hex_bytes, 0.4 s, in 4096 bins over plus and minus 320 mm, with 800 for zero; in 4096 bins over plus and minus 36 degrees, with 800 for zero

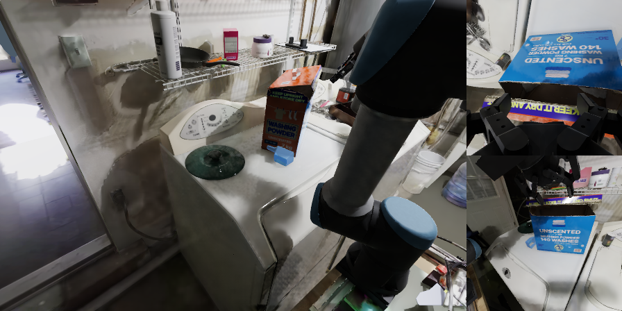R 395 230 872, -35 80 49, -56 25 -79, 84. Camera 558, 1 57 82, 100 -2 0

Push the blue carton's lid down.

done
